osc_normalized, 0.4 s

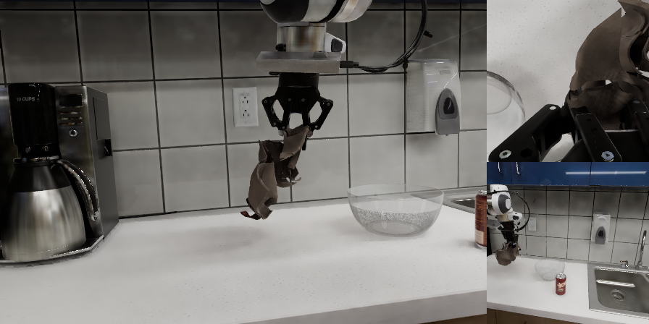R 643 122 213, 24 1 -97, 43 90 11, 33. Camera 5 340 244, 98 -17 -10, -18 -98 -5

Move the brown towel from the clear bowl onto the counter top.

[0.008, 0.127, -0.249, 0.011, 0.105, -0.009, 1.00]
